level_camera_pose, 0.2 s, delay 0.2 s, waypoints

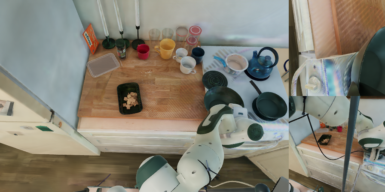R 443 1005 347, 5 89 45, 13 -45 88, 2. Camera 1108, -1 89 45, 100 1 0
R611751337505589545513455588002

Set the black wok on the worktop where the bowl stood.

R610743337507588546513453587000
